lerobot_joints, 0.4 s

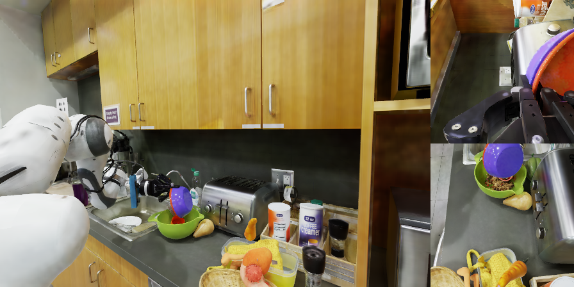R joints 43 56 -7 -75 -72 76 42, 651 171 213, 30 -95 1, 1 -1 -100, 7. Camera -91 -391 489, 89 44 -9, 44 -90 -3
{"j1.pos": 43.1, "j2.pos": 56.5, "j3.pos": -6.8, "j4.pos": -75.0, "j5.pos": -72.3, "j6.pos": 76.0, "j7.pos": 41.9, "grip.pos": 8}

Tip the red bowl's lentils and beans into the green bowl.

{"j1.pos": 44.1, "j2.pos": 55.8, "j3.pos": -7.3, "j4.pos": -77.7, "j5.pos": -73.6, "j6.pos": 75.7, "j7.pos": 42.4, "grip.pos": 0}
